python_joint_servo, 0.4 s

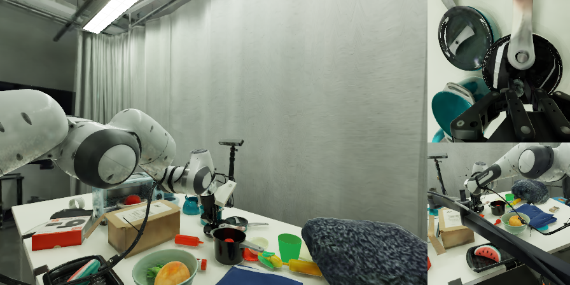R joints 6 63 14 -59 -17 143 -85, 842 215 56, 36 11 -93, -89 -26 -38, 21. Camera 192 -406 429, 72 69 -3, 69 -72 1
arm.servo_j([0.099, 1.098, 0.244, -1.035, -0.292, 2.503, -1.481])
arm.gripper.move(0.021)

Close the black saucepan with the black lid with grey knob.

arm.servo_j([0.084, 1.021, 0.257, -1.086, -0.287, 2.478, -1.481])
arm.gripper.move(0.000)
